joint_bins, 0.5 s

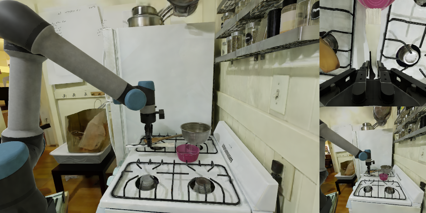R joints -167 -78 116 -128 -90 24, 450 244 93, 0 0 -100, -18 -98 0, 19. Camera 372 -487 429, 18 96 -21, 98 -19 -4

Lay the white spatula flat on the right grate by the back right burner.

127 128 128 128 129 129 1
